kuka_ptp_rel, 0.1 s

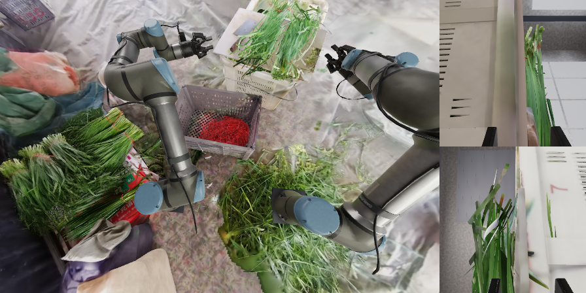R joints -109 -139 -70 -150 217 -89, 807 -489 342, 84 55 -1, -1 0 -100, 45. L joints -71 -153 -43 -164 0 89, 848 162 346, 35 -94 1, 0 2 100, 46. Camera 64 13 931, 28 7 -96, 9 -100 -5

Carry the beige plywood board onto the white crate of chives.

R: PTP_REL {A1 -0.10, A2 0.00, A3 -0.02, A4 0.01, A5 -0.08, A6 0.00}
R: GRIP(45.4)
L: PTP_REL {A1 0.10, A2 0.05, A3 -0.09, A4 -0.05, A5 0.07, A6 0.12}
L: GRIP(45.1)
